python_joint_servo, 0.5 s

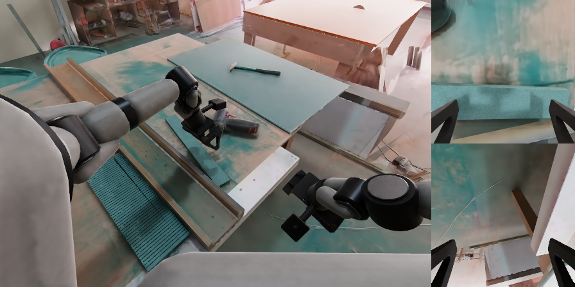R joints -66 70 -107 -132 -46 31 -45, 337 -175 85, 32 -5 -95, 69 69 20, 89. L joints -46 25 -46 -81 23 66 -42, 563 84 85, 5 -35 -93, -76 -62 19, 88. Torso joints 678. Base. Camera 66 58 585, 70 0 -72, 1 -100 1
right.servo_j([-1.161, 1.221, -1.863, -2.309, -0.799, 0.544, -0.780])
right.gripper.move(0.089)
left.servo_j([-0.808, 0.434, -0.796, -1.407, 0.404, 1.146, -0.734])
left.gripper.move(0.088)
torso.move(0.678)
base.move(0.000, 0.000, 0.000)

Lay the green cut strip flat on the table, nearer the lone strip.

left.gripper.move(0.090)
base.move(-0.003, 0.025, 0.002)
